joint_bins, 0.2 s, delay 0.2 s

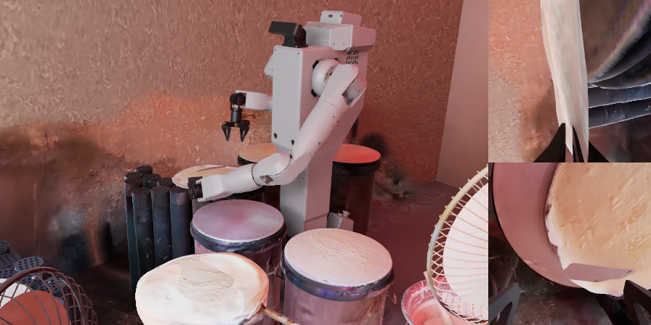R joints 56 -6 -58 136 25 28 93, 76 -478 160, 20 19 -96, 98 -5 19, 89. L joints 47 5 -93 -60 -60 -40 -17, 403 -339 19, -33 -90 -28, 10 27 -96, 6. Camera 1369 1487 888, -53 -77 -34, -82 57 0

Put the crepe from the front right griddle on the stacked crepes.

128 128 128 128 128 128 128 253 126 133 135 119 129 126 115 0
